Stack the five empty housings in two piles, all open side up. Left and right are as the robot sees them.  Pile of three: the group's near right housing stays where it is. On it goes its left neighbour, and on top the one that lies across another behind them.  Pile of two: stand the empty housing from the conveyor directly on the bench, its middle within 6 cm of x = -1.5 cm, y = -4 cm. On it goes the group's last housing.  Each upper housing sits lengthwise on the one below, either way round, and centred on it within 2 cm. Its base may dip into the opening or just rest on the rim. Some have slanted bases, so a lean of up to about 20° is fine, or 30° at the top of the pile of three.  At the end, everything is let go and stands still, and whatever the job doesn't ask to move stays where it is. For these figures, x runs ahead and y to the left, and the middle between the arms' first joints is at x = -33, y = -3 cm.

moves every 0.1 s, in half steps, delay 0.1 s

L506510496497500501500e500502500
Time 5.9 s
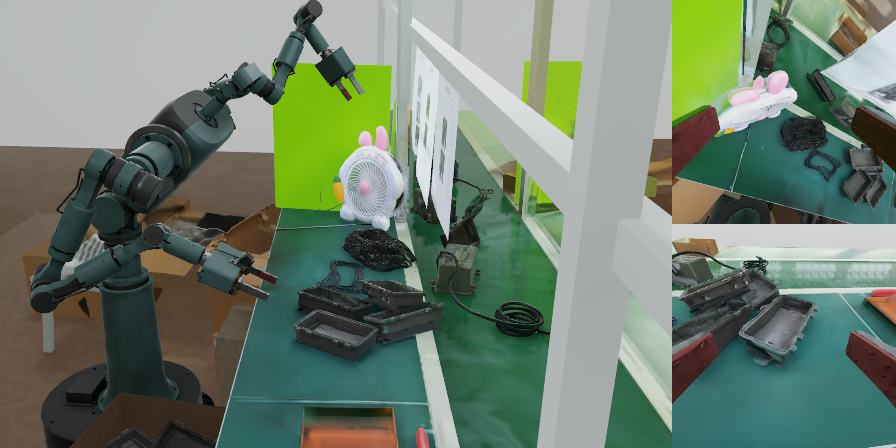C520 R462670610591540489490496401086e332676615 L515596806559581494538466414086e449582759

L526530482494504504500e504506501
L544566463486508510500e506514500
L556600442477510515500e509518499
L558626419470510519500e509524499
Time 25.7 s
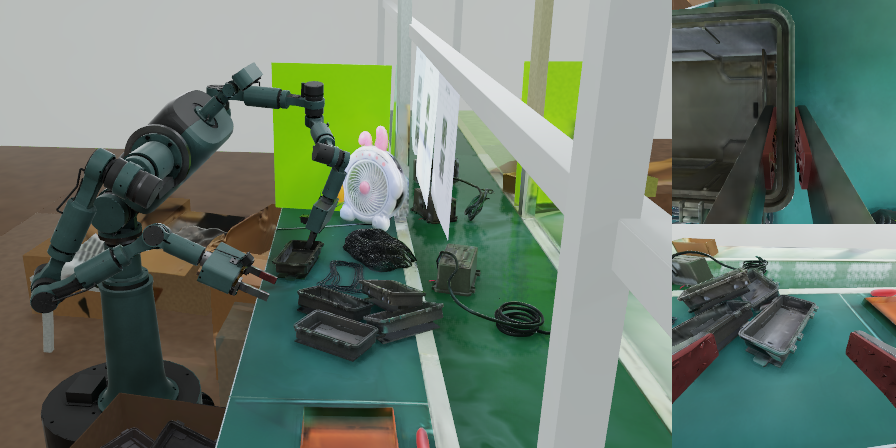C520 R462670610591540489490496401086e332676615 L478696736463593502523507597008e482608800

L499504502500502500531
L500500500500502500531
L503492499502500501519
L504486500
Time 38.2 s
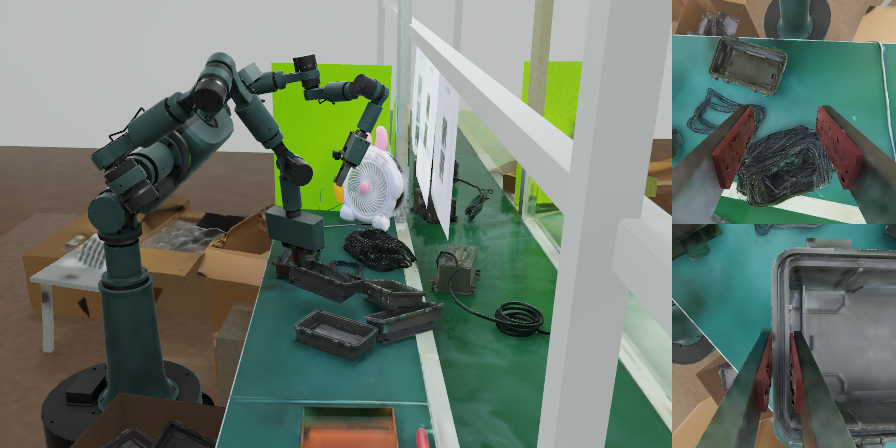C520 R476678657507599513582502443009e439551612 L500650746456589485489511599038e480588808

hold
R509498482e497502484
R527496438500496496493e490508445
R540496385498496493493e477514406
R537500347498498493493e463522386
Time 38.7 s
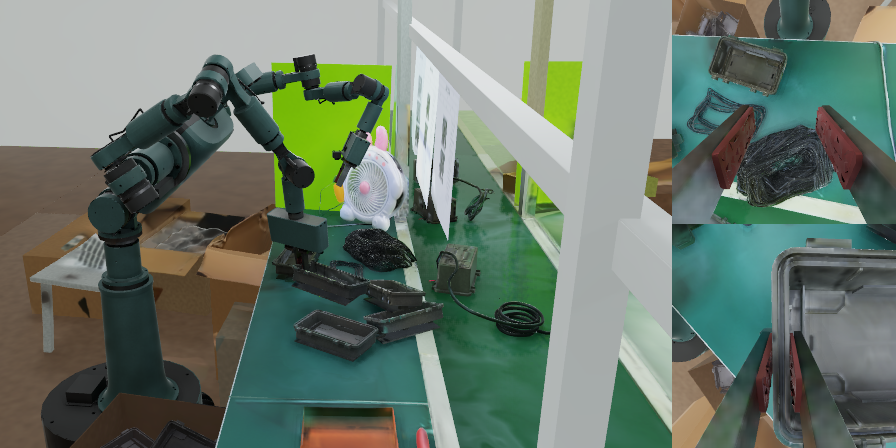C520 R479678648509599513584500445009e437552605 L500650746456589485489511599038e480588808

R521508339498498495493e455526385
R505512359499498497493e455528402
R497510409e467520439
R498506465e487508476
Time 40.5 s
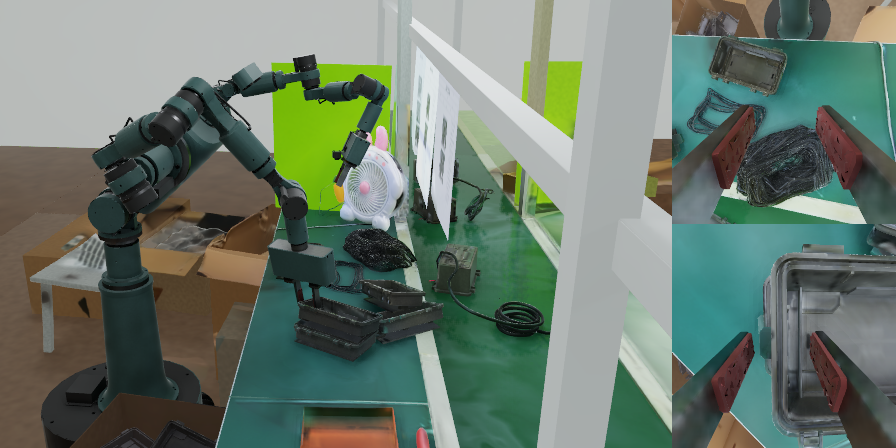C520 R483683615512599511585496447037e430559582 L500650746456589485489511599038e480588808

R499468497
R501450498
R505444498
R507444498
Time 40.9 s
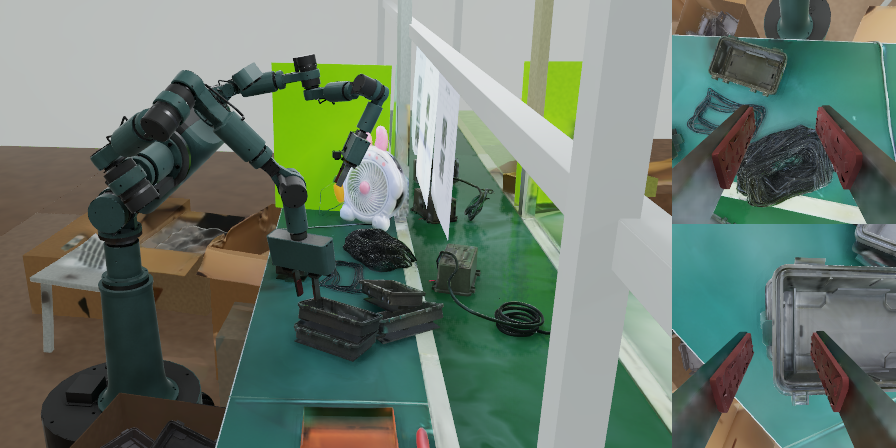C520 R483675614512599510585496447038e426556582 L500650746456589485489511599038e480588808

R504468500
R503492499
hold
hold
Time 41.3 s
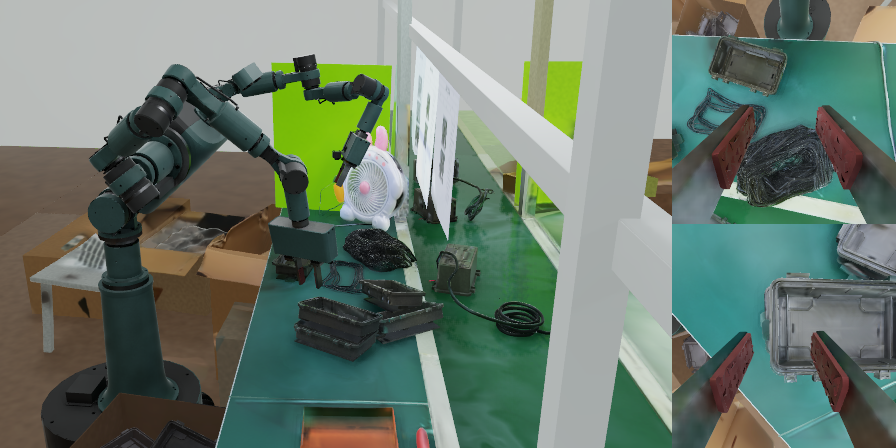C520 R484669614512599511585495448038e423553582 L500650746456589485489511599038e480588808

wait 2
R509500499498502499500e506500507
R532502493494508500500e524504517
R564502487488514498500e545510529
R589504490484520496500e561518542
R611504500485524494500e574528553
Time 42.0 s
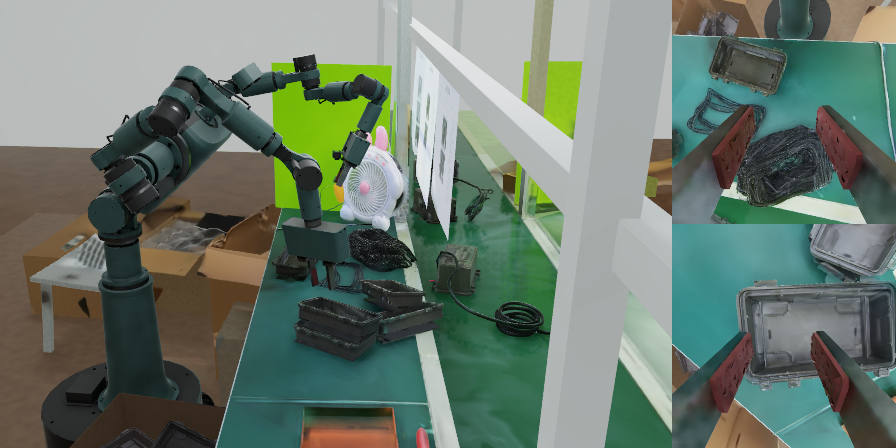C520 R494670612514599503580491440038e430555587 L500650746456589485489511599038e480588808

R620504515486528491500e579538559
R620508532489530490500e579548563
R616512545493530489500e578556567
R601516556497532490500e567560567
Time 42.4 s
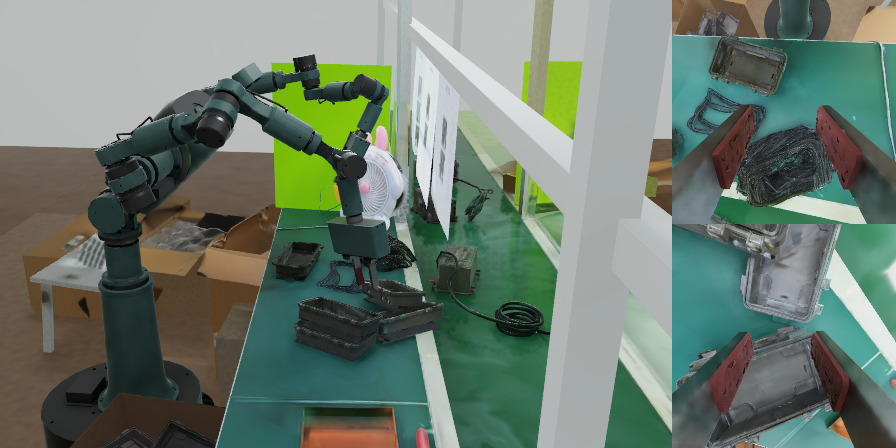C520 R520670616520598491563480425038e446564599 L500650746456589485489511599038e480588808

R583520558501530492500e557560564
R563520555505526493500e543552552
R543516546504520495500e530540541
R522510527501512498500e517526523
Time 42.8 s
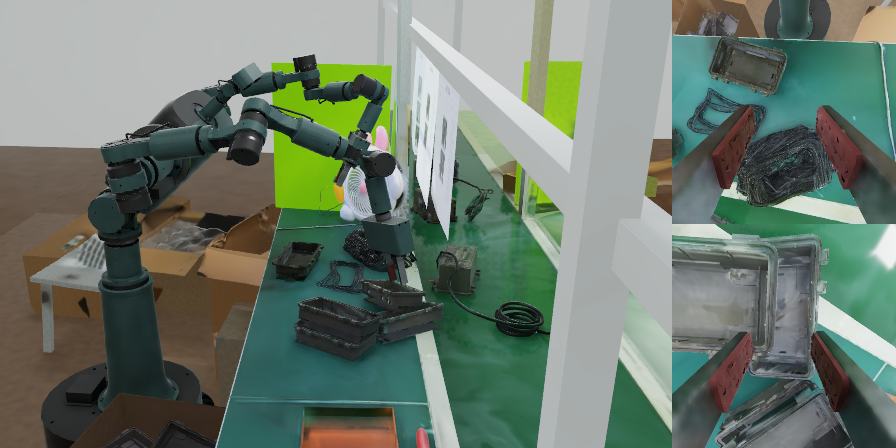C520 R537674627524596487544478413038e457574611 L500650746456589485489511599038e480588808

R507506509e507510509
hold
hold
hold
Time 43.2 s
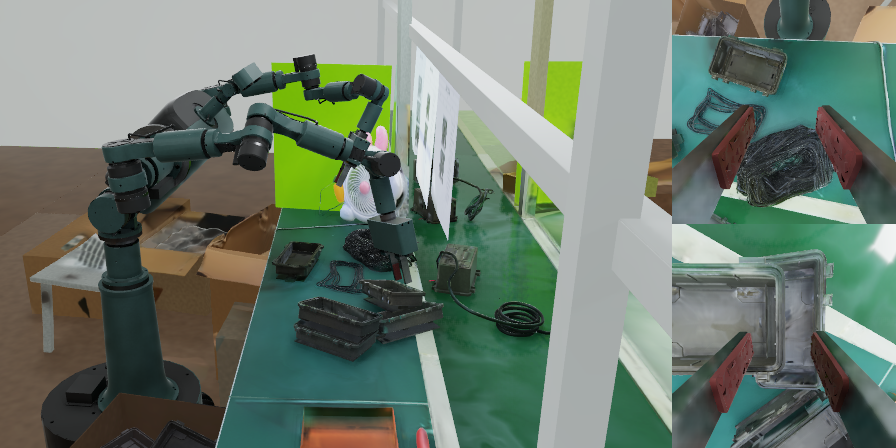C520 R539674630524596486541478411038e459578614 L500650746456589485489511599038e480588808

hold
R501512498
R503524499
R503518499
R503518499501502498500
R503524499
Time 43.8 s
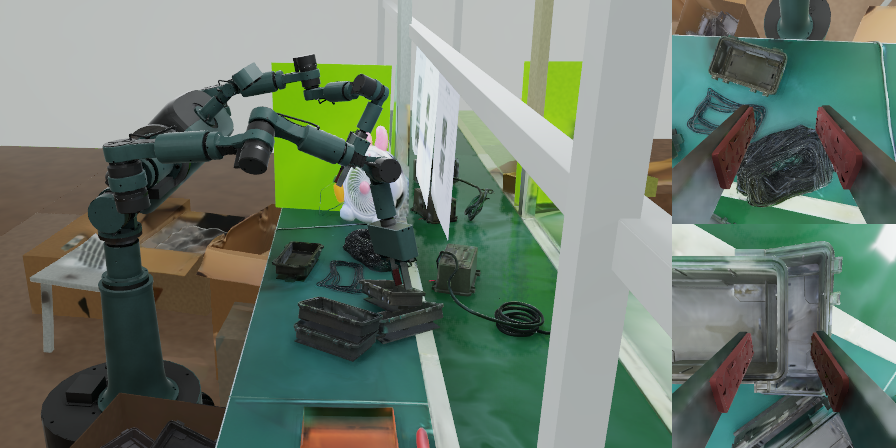C520 R539678630524596487540478411038e460580614 L500650746456589485489511599038e480588808

R501518498
R503520497
R506526496
R503518497
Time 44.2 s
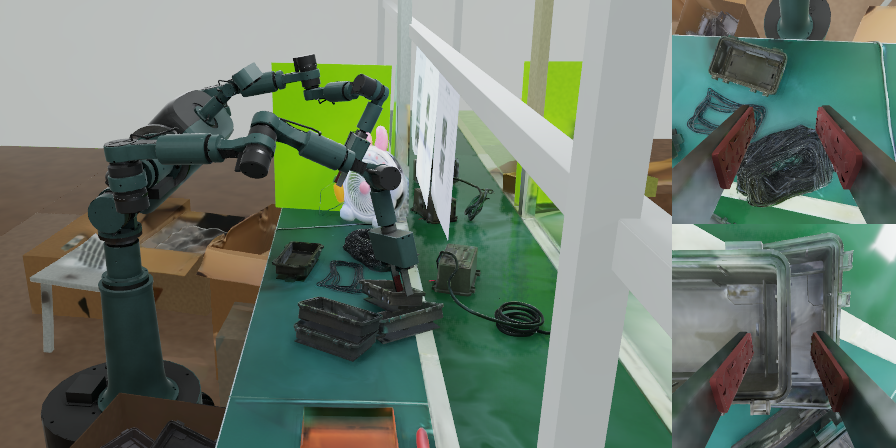C520 R540683629524596487540478411038e461582614 L500650746456589485489511599038e480588808

R503514499500500500486
R505518498500500500486
R503512499499500502471
R500502500500500500475
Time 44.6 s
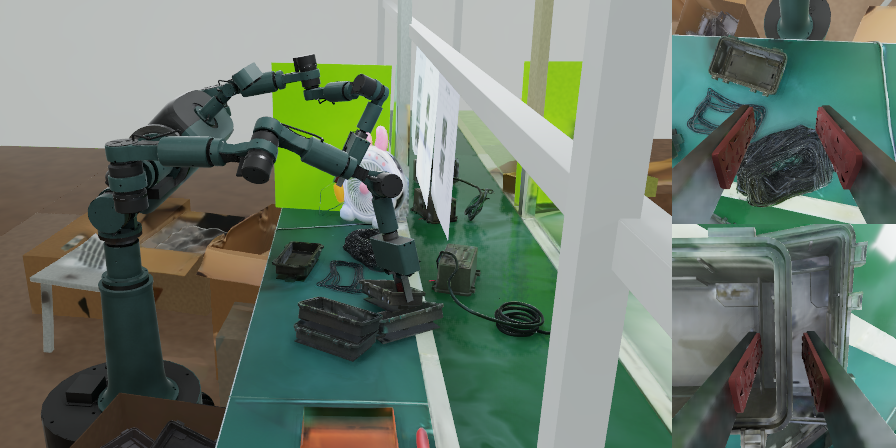C520 R540686629524596487540478411018e462585614 L500650746456589485489511599038e480588808

R500500500500500500490
R501500498500500500492
R500502500500500500492
R500502500500500500492
R500490500
R498480499
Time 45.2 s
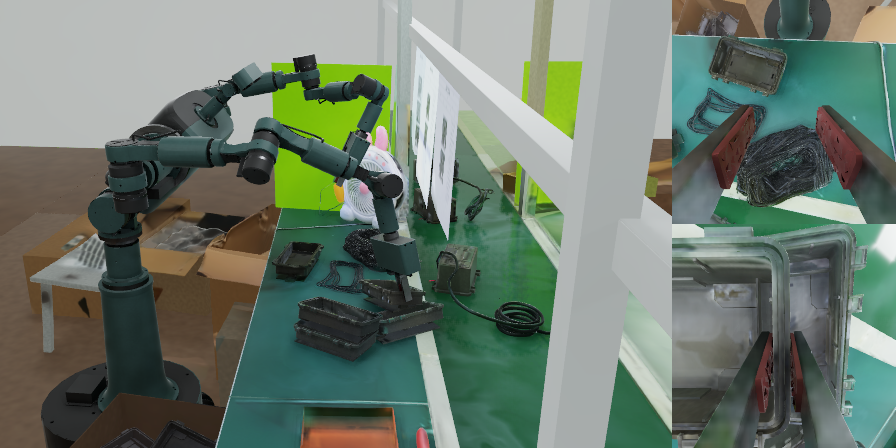C520 R541686629524596487540478411009e462584614 L500650746456589485489511599038e480588808

R488448508
R478420513
R468414522
R457420529
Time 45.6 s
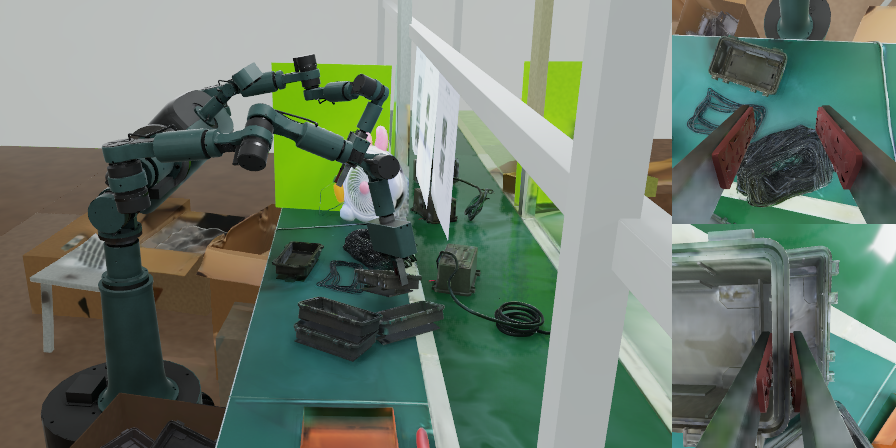C520 R537674631524596486540477411008e458576614 L500650746456589485489511599038e480588808

R450430533
R444436537
R469462521
R494490504
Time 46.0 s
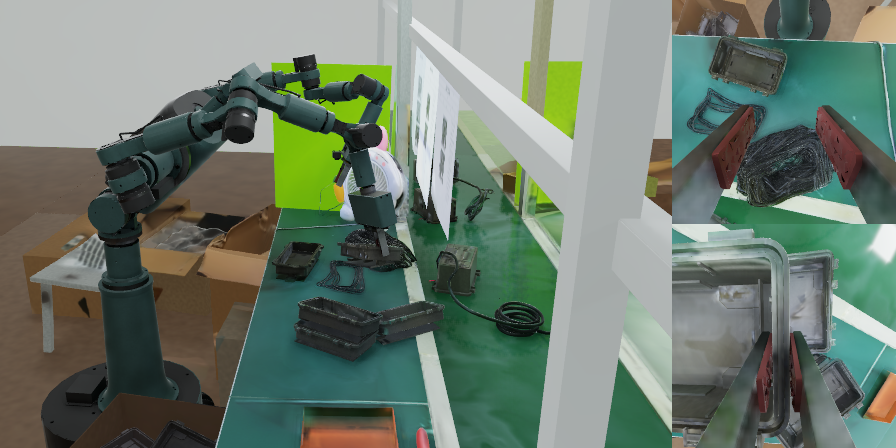C520 R526660638524596487540478411008e451563614 L500650746456589485489511599038e480588808

hold
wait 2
R500500500500502500493e500500504
R497502501500506500493e500500504
R491504501502510501493e500498504
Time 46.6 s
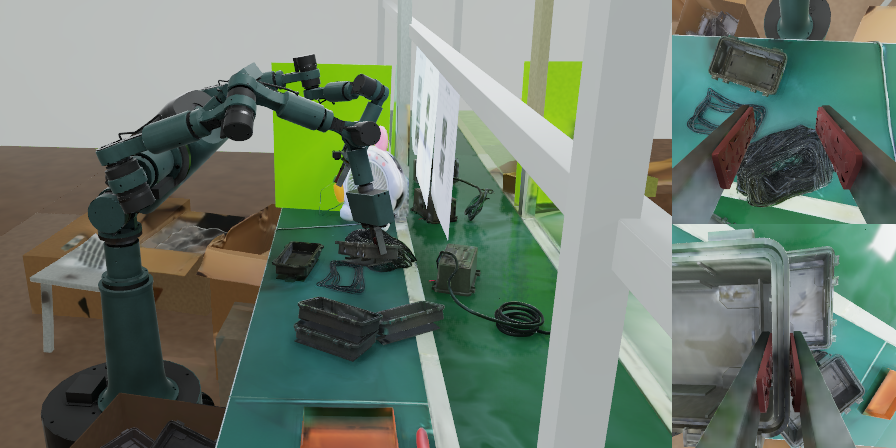C520 R526660638524596486539477411008e450562614 L500650746456589485489511599038e480588808

R487506501502516501493e497496508
R485506501502522501493e498496510
R481508499504524501493e498496510
R477510498504528501493e498494512
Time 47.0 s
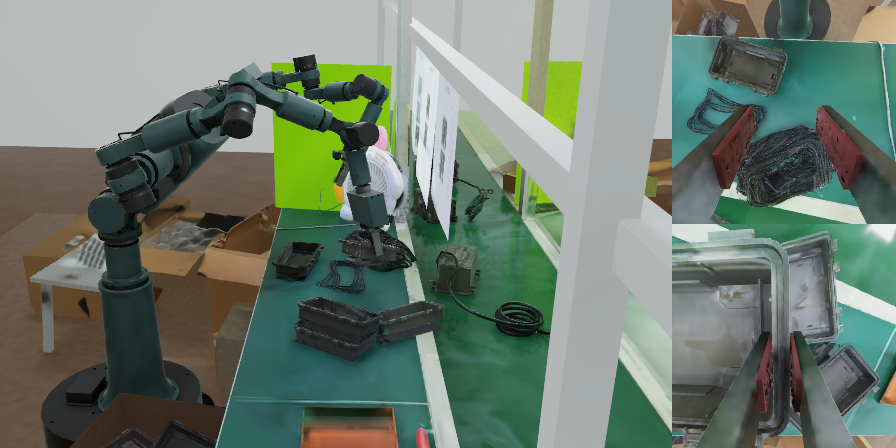C520 R523661638522596485526479406008e450561616 L500650746456589485489511599038e480588808

R475512497501534503493e496494516
R472512496501538503493e498494516
R469512497502540501493e494492515
R468512495502542501493e494490517
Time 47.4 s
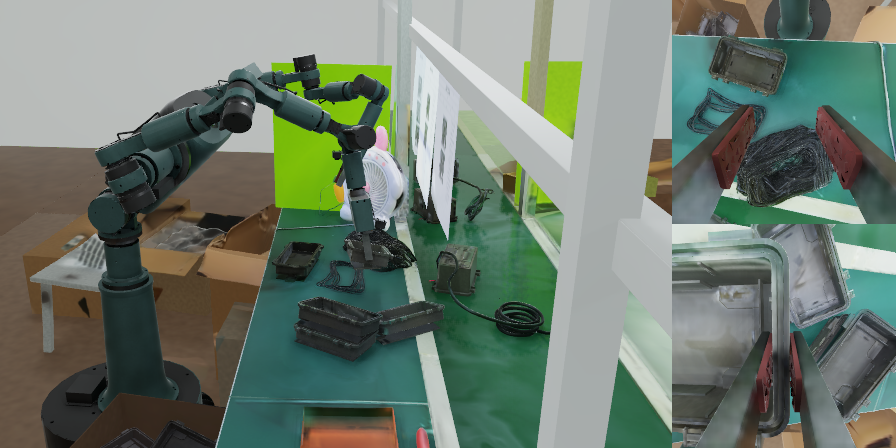C520 R517664638516597482500482402008e449560619 L500650746456589485489511599038e480588808

R465512491500546500493e494490517
R466512489499550497493e494490517
R464512487499552497493e493490519
R462510486499554497493e493492519
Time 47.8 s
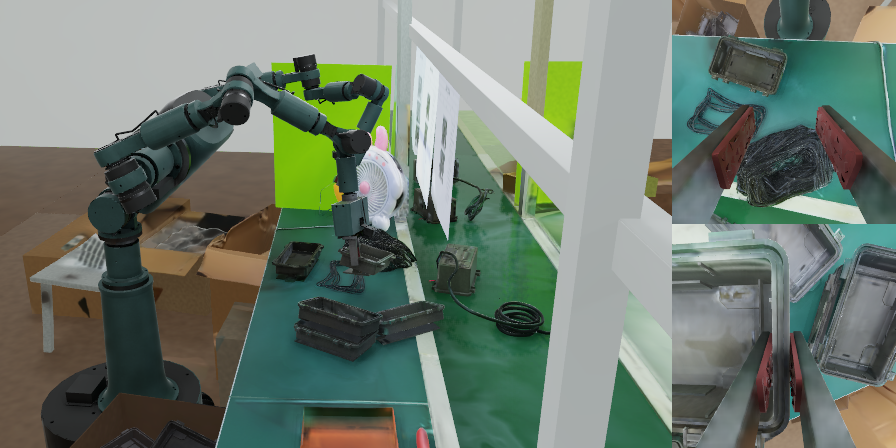C520 R510666636509597478464483408008e448558623 L500650746456589485489511599038e480588808

R462508486497554497493e493492519
R463508484495554496493e492492521
R464506482495556496493e492492521
R466504481494558493493e492492521
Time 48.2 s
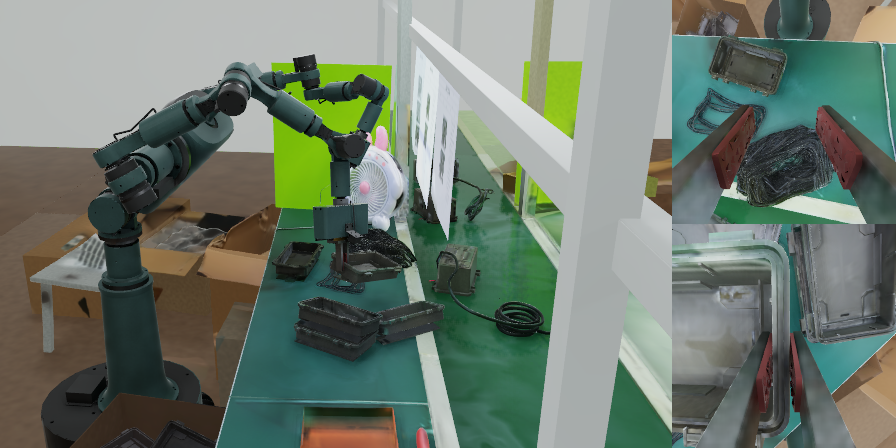C520 R502669633502597474428483432008e446557627 L500650746456589485489511599038e480588808

R467504479492558493493e491492518
R467504479492556493493e491492518
R467502479493554491493e491492518
R469500480493554491493e489492517
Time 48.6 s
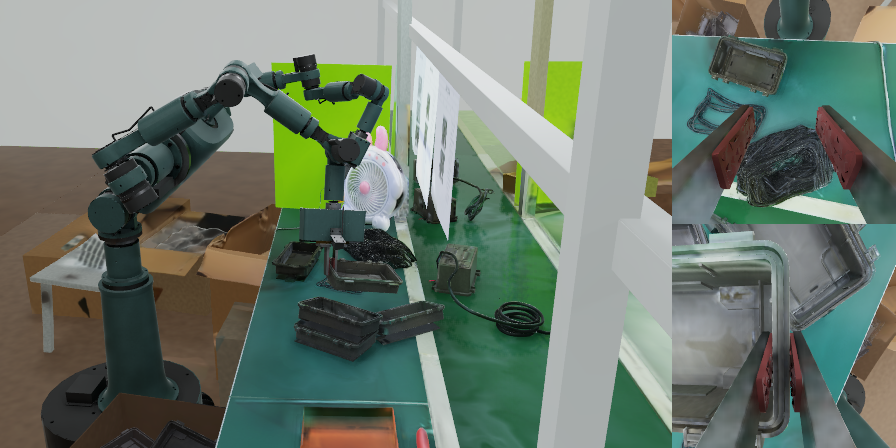C520 R494670629494595470405485471008e445555631 L500650746456589485489511599038e480588808

R472498479490552492493e492494516
R475498480491550490493e494496517
R476498483491546490493e492494516
R477498481490544492493e493496514
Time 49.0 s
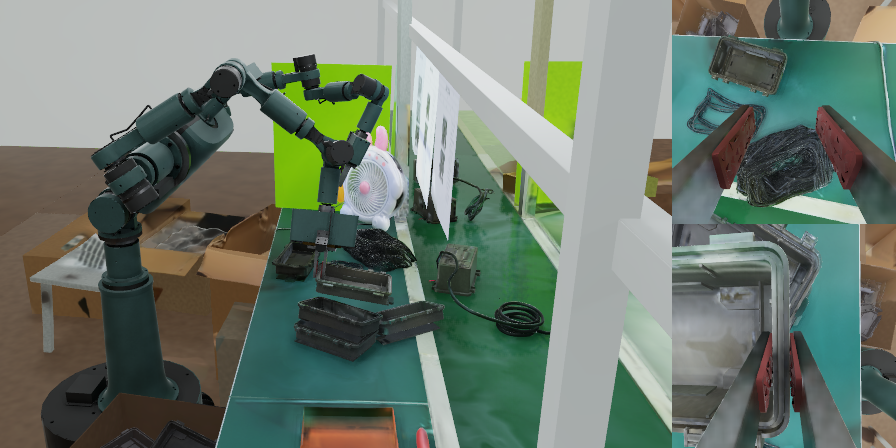C520 R488670624489594467401492511008e443554634 L500650746456589485489511599038e480588808

R480498484491540490493e493496512
R484496486493536491493e494496511
R485496488494530493493e495498509
R489496490494526493493e497498508
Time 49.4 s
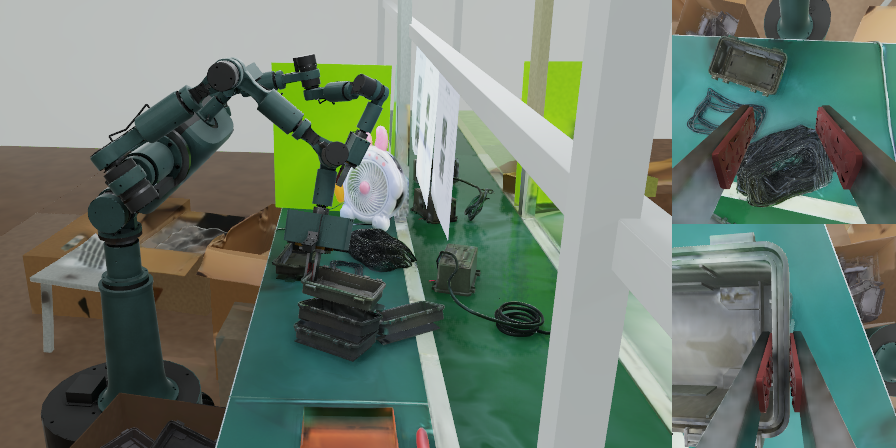C520 R484669621485593466408499540008e441553637 L500650746456589485489511599038e480588808

R493496491496522494493e497498508
R494498493497514497493e498500506
R497500497496508499493e499500502
Re499500502
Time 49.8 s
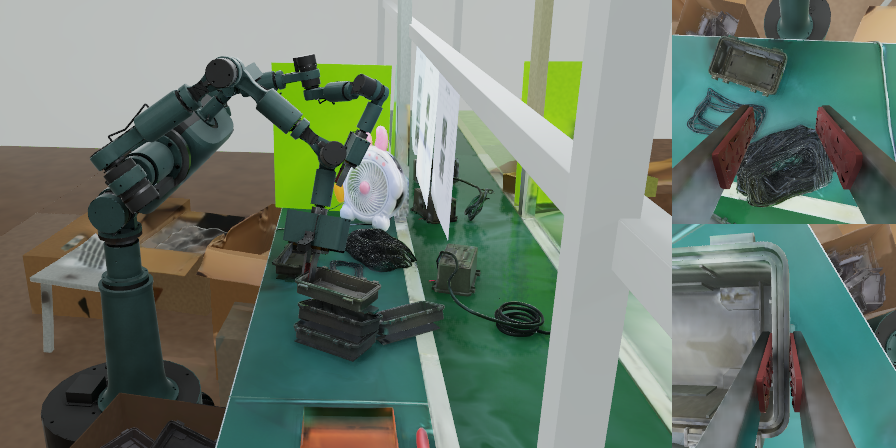C520 R482669619483592465415504552008e441553638 L500650746456589485489511599038e480588808

hold
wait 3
R501506498
R501512498
R500512500
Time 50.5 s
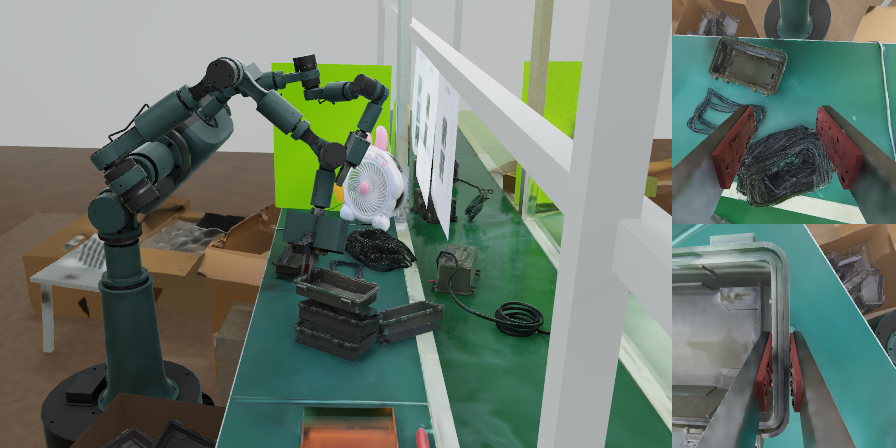C520 R482670619482592465415504553008e441553638 L500650746456589485489511599038e480588808

R500512500
R500510500
R500506500
R500502500501500498531
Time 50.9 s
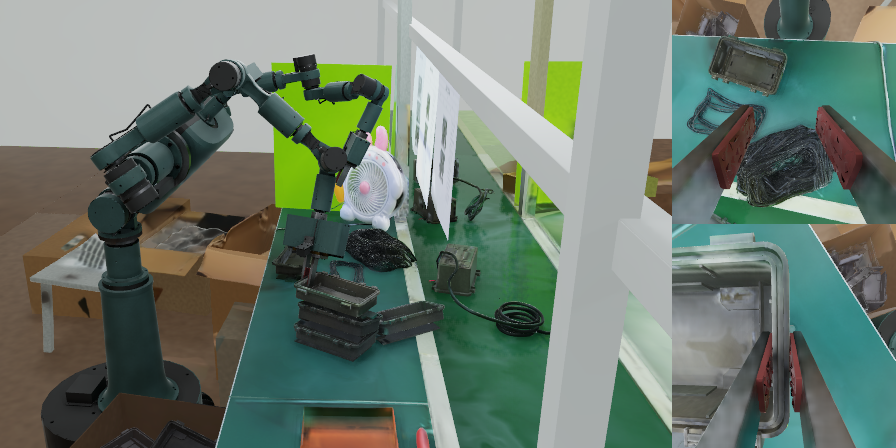C520 R482672619482592465415504553008e442554638 L500650746456589485489511599038e480588808

R500500500501500498531
R502492501500500500519
R502488505
R507460522
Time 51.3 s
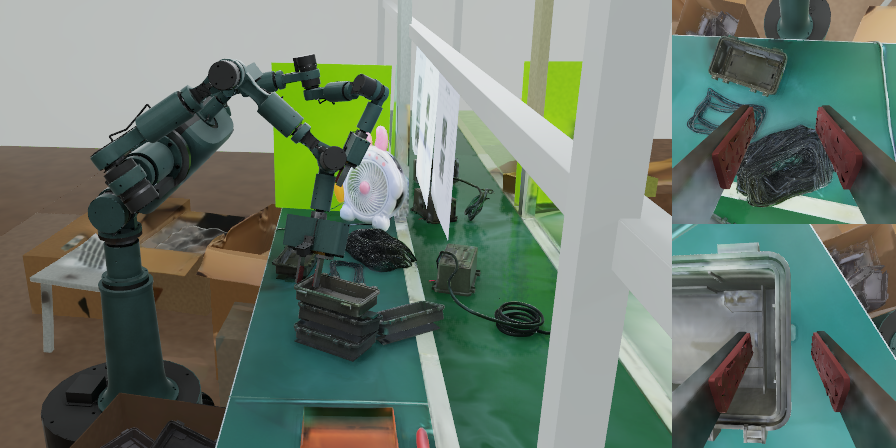C520 R482671619483592465415505553039e442553639 L500650746456589485489511599038e480588808

R514430537
R515428552
R510436559
R508464535
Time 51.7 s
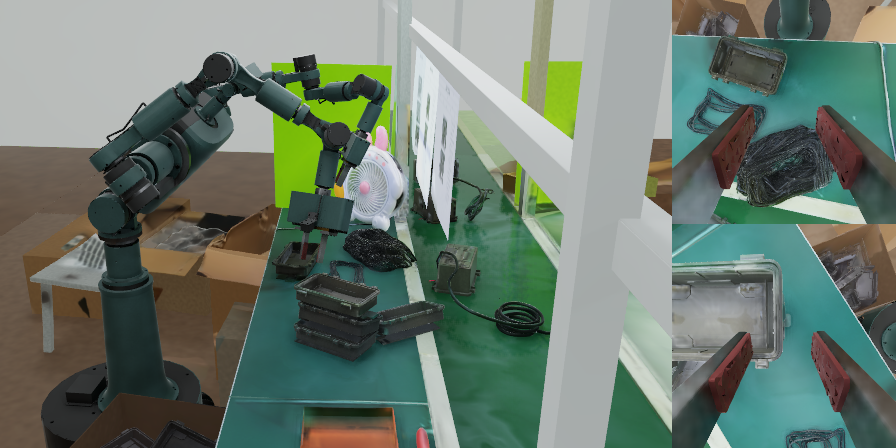C520 R485658628483592465415505553038e438550642 L500650746456589485489511599038e480588808

R502492507
hold
hold
R528514500503504492500e514510490
R598548495510514474500e543536469
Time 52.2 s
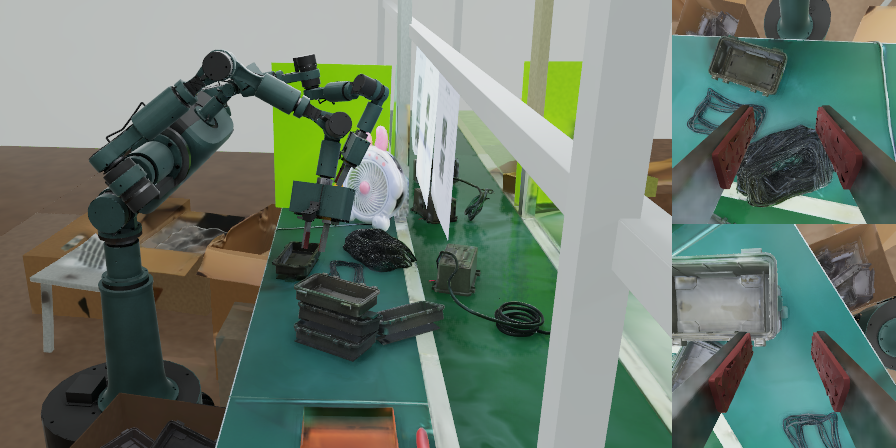C520 R486656631484592465416505554038e438551643 L500650746456589485489511599038e480588808

R671582482515528452500e573566448
R708602462519540443500e586594436
R702600438520544441500e578606433
R662586430514538450500e559596443
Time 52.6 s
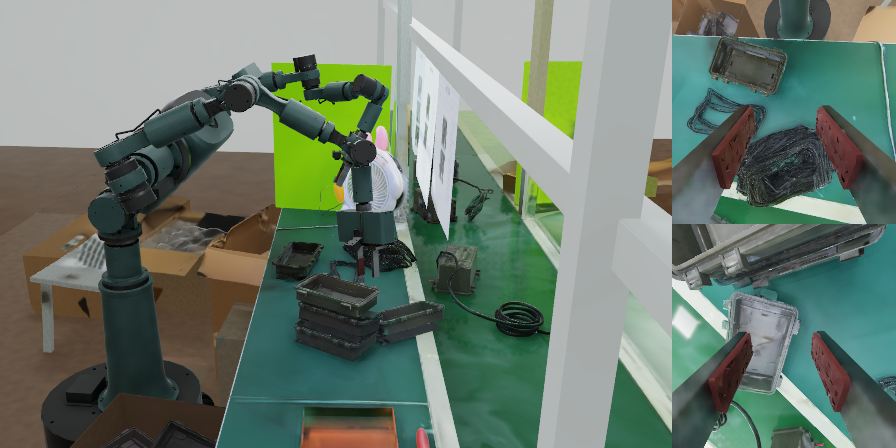C520 R524672626512597477437525573038e451564633 L500650746456589485489511599038e480588808

R594556447507524470500e535566464
R534522478502510490500e514528486
R503506497
hold
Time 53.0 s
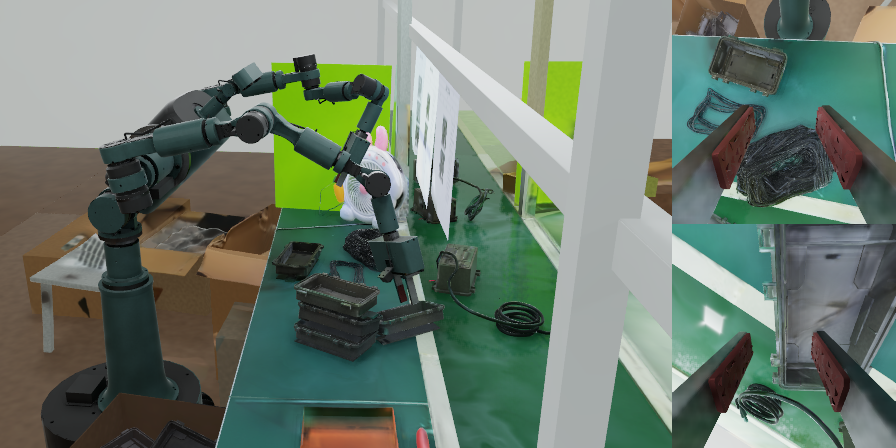C520 R542682617528594479455532583038e459577625 L500650746456589485489511599038e480588808

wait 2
R505510498502498501500
R508522495
R506516496
R506514496503500499500
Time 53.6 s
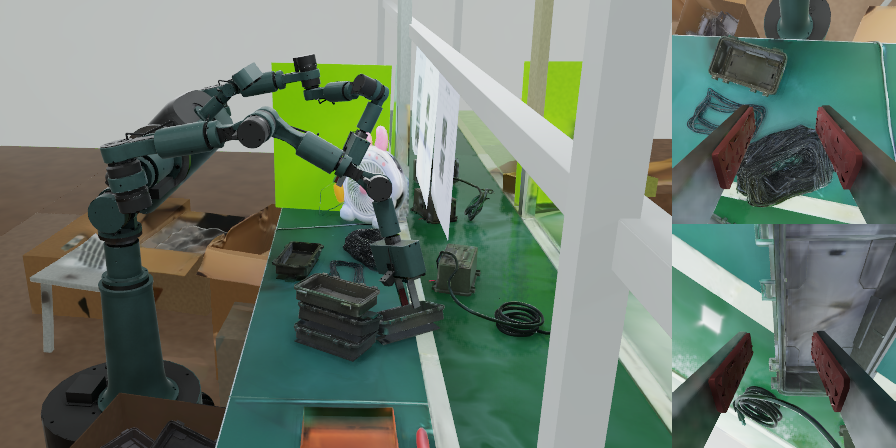C520 R542684616527594480454531583038e459579625 L500650746456589485489511599038e480588808

R508522495
R504516495
R503516497
R508522495
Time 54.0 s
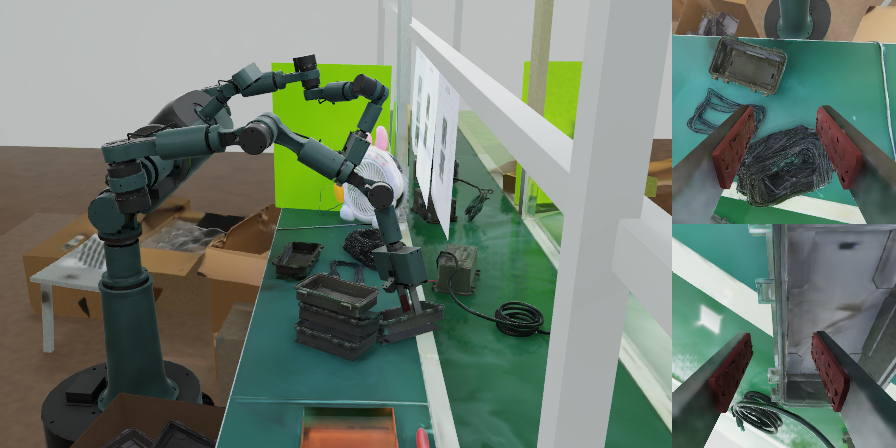C520 R544688615528594481454531584038e461582624 L500650746456589485489511599038e480588808

R506518496
R503516497500498500486e502512511
R503518497500498500486e504514512
R503510497500502500470
